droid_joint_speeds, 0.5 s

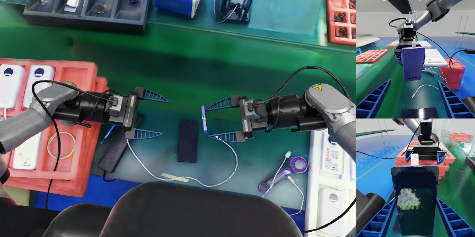R joints -51 -58 71 -70 19 -70 -31, 317 -78 238, -21 94 -27, 98 22 0, 74. L joints -34 58 -61 -77 -8 -66 42, 309 68 257, -2 -100 0, -100 2 -1, 91. Camera 142 -3 948, 24 3 -97, 14 -99 0

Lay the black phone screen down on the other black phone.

[0.34, -0.03, -0.18, -0.39, -0.26, 0.35, -0.17, 0.68, 0.00, 0.00, 0.00, 0.00, 0.00, 0.00, 0.00, 0.12]
